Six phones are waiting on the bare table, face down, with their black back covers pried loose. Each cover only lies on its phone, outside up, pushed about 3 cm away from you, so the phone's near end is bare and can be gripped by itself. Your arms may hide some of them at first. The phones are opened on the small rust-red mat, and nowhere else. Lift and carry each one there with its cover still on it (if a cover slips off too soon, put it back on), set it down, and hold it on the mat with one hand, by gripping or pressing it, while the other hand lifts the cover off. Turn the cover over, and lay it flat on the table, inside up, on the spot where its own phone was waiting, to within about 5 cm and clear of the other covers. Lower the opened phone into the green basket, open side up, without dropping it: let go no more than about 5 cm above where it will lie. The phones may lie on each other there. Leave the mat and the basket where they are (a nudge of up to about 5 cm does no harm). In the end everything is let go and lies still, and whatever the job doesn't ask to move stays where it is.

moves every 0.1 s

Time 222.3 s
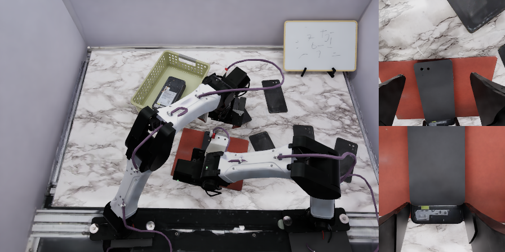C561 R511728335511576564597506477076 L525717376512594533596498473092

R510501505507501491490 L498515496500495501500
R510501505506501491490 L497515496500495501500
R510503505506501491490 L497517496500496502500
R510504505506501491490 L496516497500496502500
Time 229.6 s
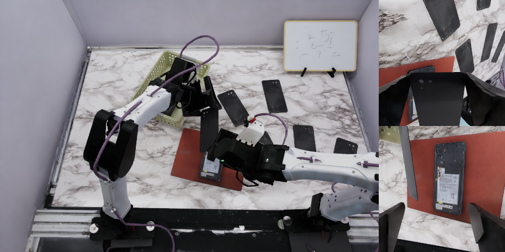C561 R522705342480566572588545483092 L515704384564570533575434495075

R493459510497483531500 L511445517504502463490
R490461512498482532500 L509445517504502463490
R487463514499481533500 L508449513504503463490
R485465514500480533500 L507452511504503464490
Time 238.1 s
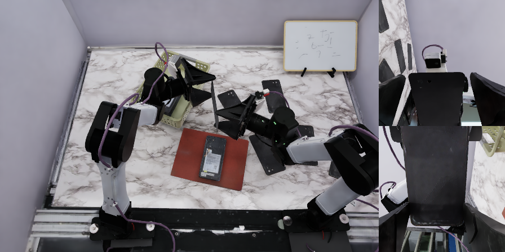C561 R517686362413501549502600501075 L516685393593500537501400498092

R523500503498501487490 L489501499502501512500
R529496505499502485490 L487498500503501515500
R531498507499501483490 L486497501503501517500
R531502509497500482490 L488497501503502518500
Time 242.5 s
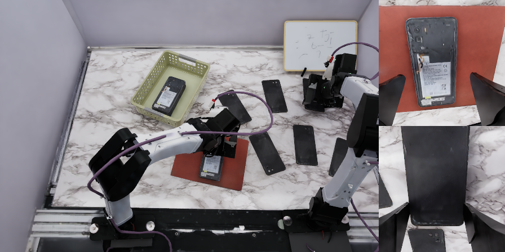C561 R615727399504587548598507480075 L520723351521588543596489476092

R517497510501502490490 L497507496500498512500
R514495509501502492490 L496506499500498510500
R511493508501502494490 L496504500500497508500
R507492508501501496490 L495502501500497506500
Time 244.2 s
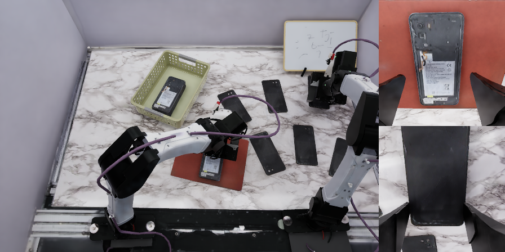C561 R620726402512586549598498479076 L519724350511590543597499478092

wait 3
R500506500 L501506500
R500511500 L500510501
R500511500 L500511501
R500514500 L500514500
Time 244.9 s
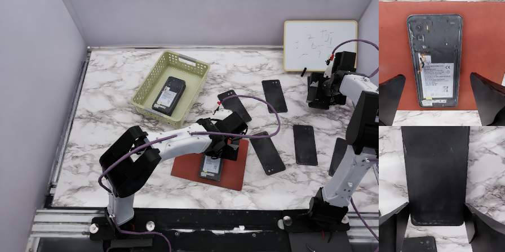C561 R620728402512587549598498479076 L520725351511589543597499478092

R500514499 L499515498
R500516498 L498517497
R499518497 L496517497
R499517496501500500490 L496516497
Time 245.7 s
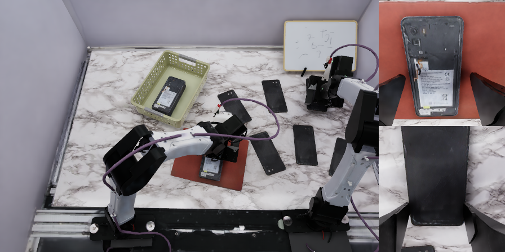C561 R620732403512586550598498479076 L520730351511589543597498478092

R499508497 L496509497
R499509496 L496508496
R499509495 L496508496
R499509495 L495508496
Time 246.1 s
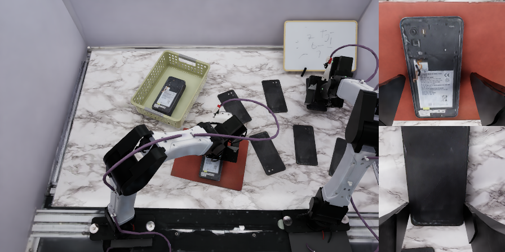C561 R620733402513586550598498479076 L520730351512589543597498478092

R499508495 L496507497
R500504498 L498504498
hold
hold
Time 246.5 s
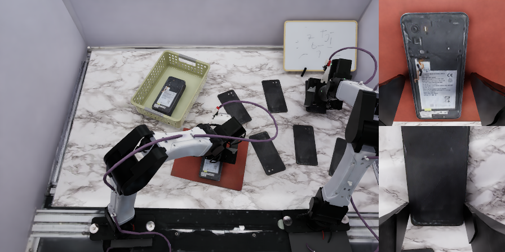C561 R619734402512586550598498479076 L519732350511590543597499478092

hold
hold
hold
hold
R500500499499500500518 L500500500500500500470
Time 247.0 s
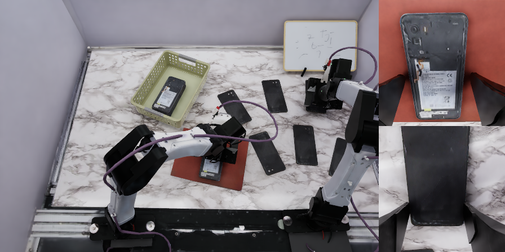C561 R620734402513586550598498479076 L519732350511590543597499478088

R500500499499500500518 L499500500500500500470
R500500499499500500516 L500500500500500500478
L500500499500500500487
L500500499500500499487
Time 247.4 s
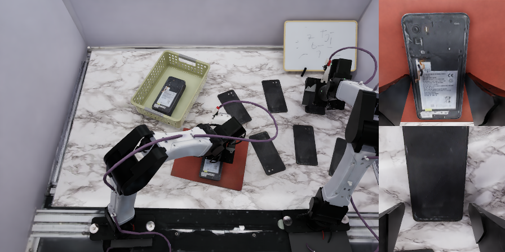C561 R620734402513586550598498479092 L519732350511590543597499478075

L500500500500500500487
hold
hold
R500499500
R500493501 L500493499
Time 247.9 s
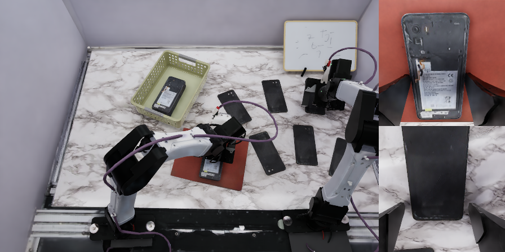C561 R619734401512586549598498479092 L519732350511590543597499478075

R500486502 L500486499
R501473503 L500466500
R501460505 L499447501
R501448505503500500500 L496426508500501499490
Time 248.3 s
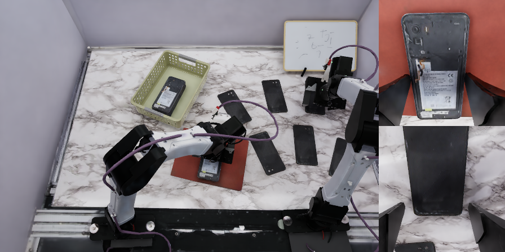C561 R619732401512588546598498479092 L518729349508591541597502477075

R501440504504500499500 L496409517502502497490
R501447503505500499500 L497424517503502496490
R501447502505500499500 L484432527503503497490
R500450500504500500500 L472442533501504500490
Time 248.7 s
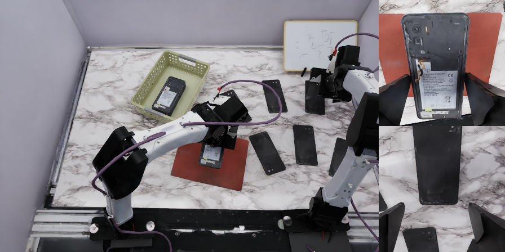C561 R620721402512587547598498479092 L517711355512590542597499476075

R500455499 L468451539500505501490
R500457500503500499500 L470453545502505499490
R500461499504500499500 L474463542503506499490
R500468499504501499500 L483474526501507500490
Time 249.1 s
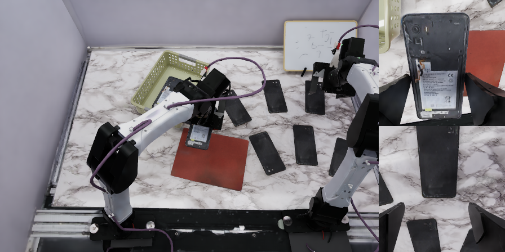C561 R620714402512588546598498479092 L508701367512590542597499475075

R500472500504500499500 L485481528501507500490
R500472501505500499500 L484485533501507499490
R500471503506500499500 L480486540502506498490
R501473503506500499500 L475484547503505498490
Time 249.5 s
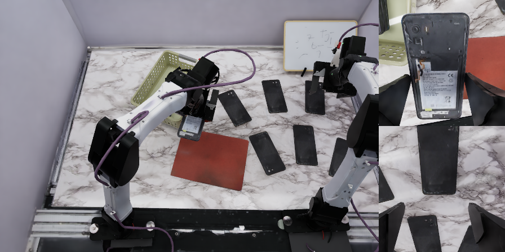C561 R619713401511589545598498479092 L502702375512591539596500471075

R501474503506500499500 L476482547504506498490
R501475504506501499500 L480481547504507497490
R501475504507501499500 L480482546504507498490
R501475505507501498500 L478484545504507498490
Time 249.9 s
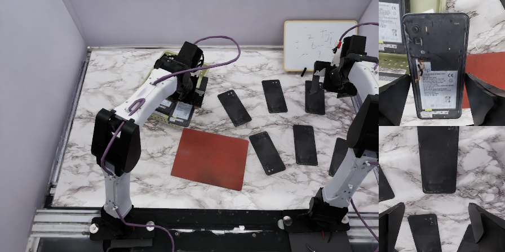C561 R619712401511588545598498479092 L494701389513591540595500469075

R501477504506500499500 L477484544503507498490
R501484504505500499500 L476486544503507498490
R500494502 L477487542503506498490
R500504499 L480488537504506498490
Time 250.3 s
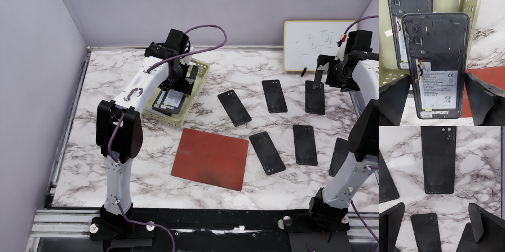C561 R620705402513585551598498479092 L487702401514591540594500466075

R500507499 L485487528503506498490
R500507499 L488486523503506498490
R500507499 L491485521504505498490
R500506499 L491485520504504498490
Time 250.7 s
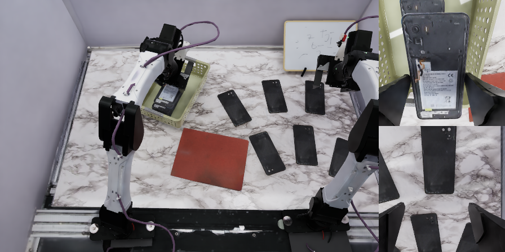C561 R620705402513585551598498479092 L483704407516591538593500462075

R500506499 L491486518504503498490
R500506499 L492486517504503498490
R500506499 L492485515504502498490
R500506499 L493484514504502498490
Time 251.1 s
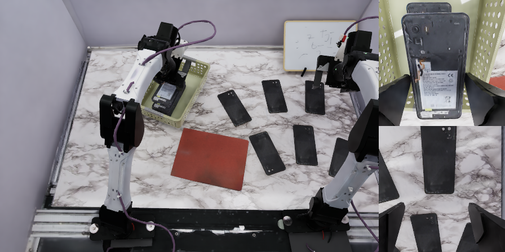C561 R620706402513585550598498479092 L481705410516591538592500461075

R500504500 L493483515504502497490
R500503500 L493484515504502497490
R500502501 L494484513504501497490
R500503501 L495484509504501498490
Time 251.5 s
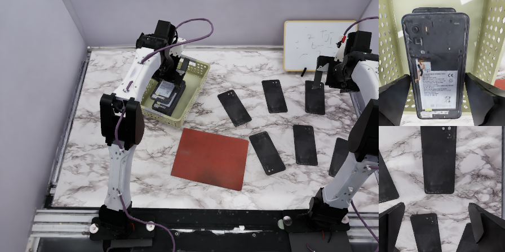C561 R620706402513585550598498479092 L480706413517591538592500460075

R500502500 L497483507504501498490
R500502500 L498481507504501498490
R500502500 L498481507504501498490
R499502500 L499481507505501497490
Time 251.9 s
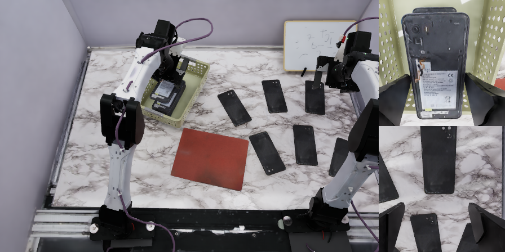C561 R620706402512586550598498479092 L480705413517591538591500460075

L499484507504501498490
L498489504503500498490
L499490503503500499490
L500495502
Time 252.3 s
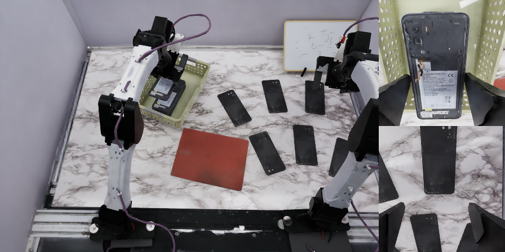C561 R620707402512586550598498479092 L479702414518590540591499459075

L501496501
L501496501
L501496501
L501497501
L501497501
L501497501
L501497500
L501497500
L501497500
L500498499
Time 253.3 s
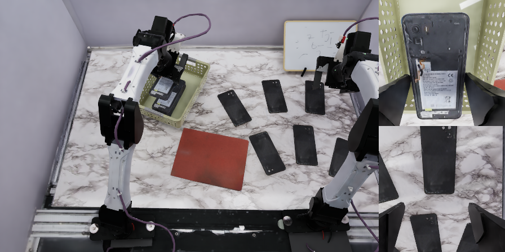C561 R620707402512586550598498479092 L479702415519589541591500459075

L500498498
L500498498
hold
L500502498
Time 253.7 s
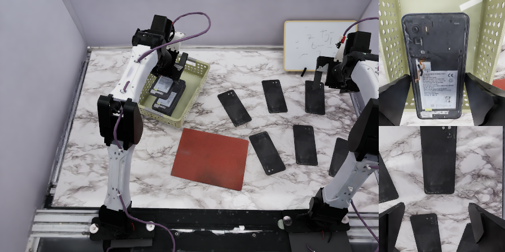C561 R620707402512586550598498479092 L479700415519589542591500459075

L500504499
L500504499
L500502500
L501502500
L501511500
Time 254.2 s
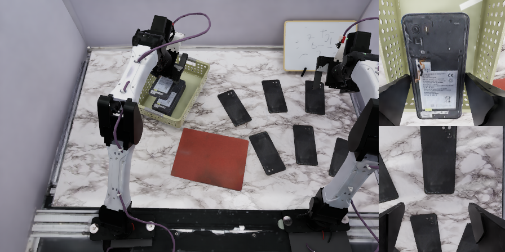C561 R620707402512586550598498479092 L479701414519589541591500459075

L501519501
L501530501
L501531502
L502525505
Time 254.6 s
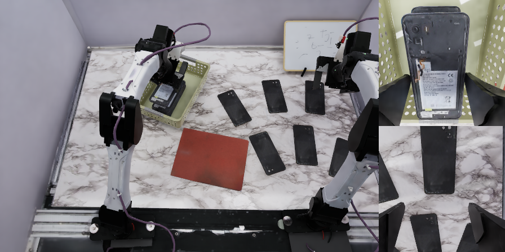C561 R620707402512586550598498479092 L478712413518591537591499459075

L502514507504500499490
L503507509505500499490
L503505508505500499490
L502505505504500499490
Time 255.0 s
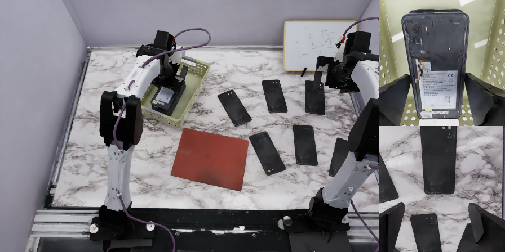C561 R620707402512586550598498479092 L479717414518590539591499459075

L502506503
L501505503
L502502504
L502502503
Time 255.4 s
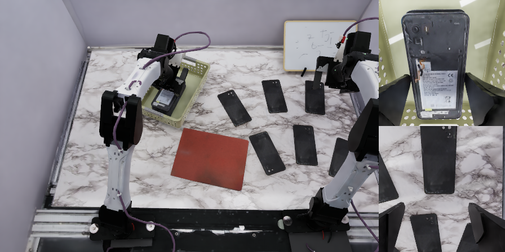C561 R620707402512586550598498479092 L479719414519590539591499459075

L501503502
L501503502
hold
L501498502
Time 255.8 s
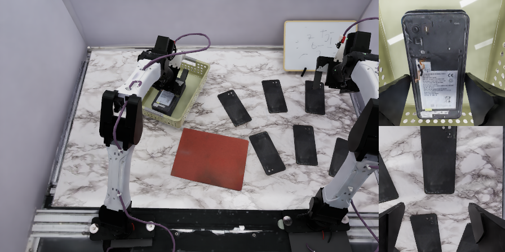C561 R620707402512586550598498479092 L479721414519590540591499459075

L501497502
L501498501
L501498500
L501498500
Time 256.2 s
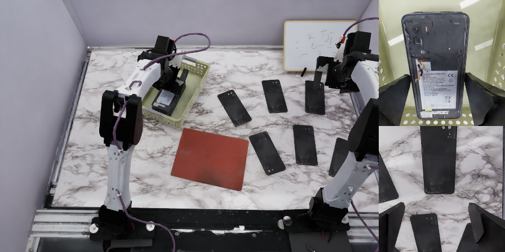C561 R620707402512586550598498479092 L479721415519590540591499459075

L501498500
hold
hold
hold
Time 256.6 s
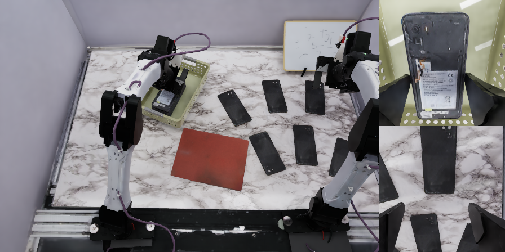C561 R620707402512586550598498479092 L479720415519589541591499459075

L500499500500500500518
L500499500500500500518
L499500500500500500516
L499503499
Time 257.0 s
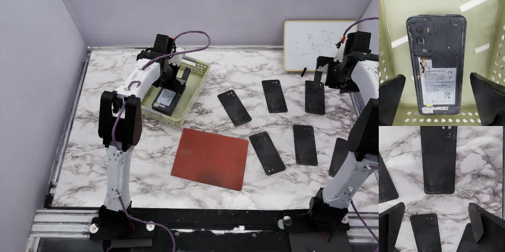C561 R620707402512586550598498479092 L479718415519588543591500459092

L499507498
L500509497
L500509497
L499508497
L499507498
L499501498
L500495497
L500484498
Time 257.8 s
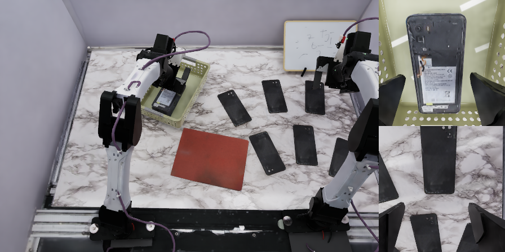C561 R620707402512586550598498479092 L479718415519589542591499459092

L500473500
L500465501
L500467498
L499476494496500501500
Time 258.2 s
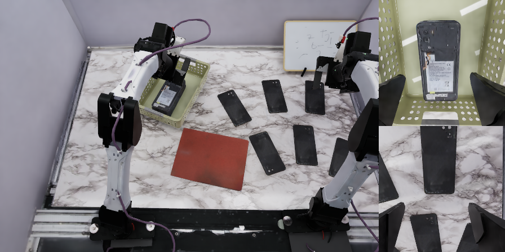C561 R620707402512586550598498479092 L480705417520587545591500459092

L499484493495500501500
L498496492494500502500
L498505493494500502500
L499510494494500501500
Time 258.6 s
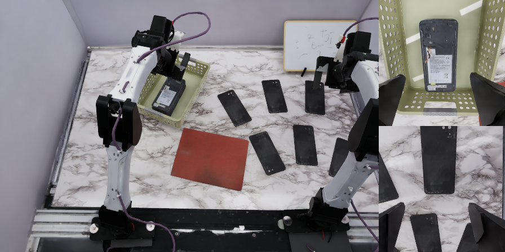C561 R620707402512586550598498479092 L479700416520587545591500459092

L499511496495500501500
L500509498496500501500
L500508500
L500507500
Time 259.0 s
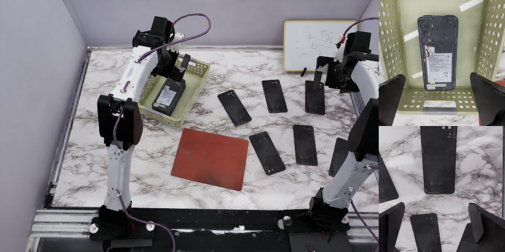C561 R620707402512586550598498479092 L479702415519589542591500459092

L500504500
hold
L500498500
L500498501
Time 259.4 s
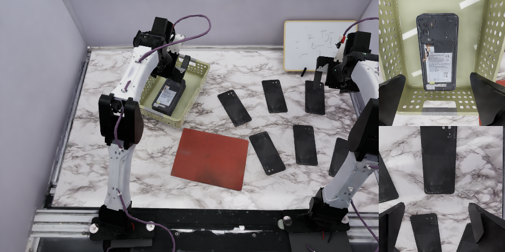C561 R620707402512586550598498479092 L479703415519590540591499459092

hold
hold
hold
hold
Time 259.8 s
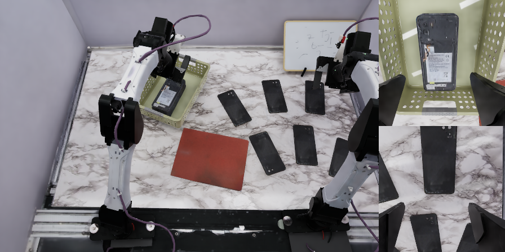C561 R620707402512586550598498479092 L479703415519590540591499459092

hold
hold
hold
hold
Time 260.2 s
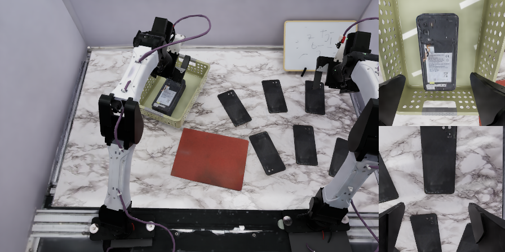C561 R620707402512586550598498479092 L479703415519590540591499459092

hold
hold
hold
hold
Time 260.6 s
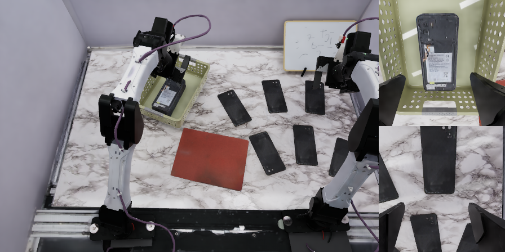C561 R620707402512586550598498479092 L479703415519590540591499459092

done
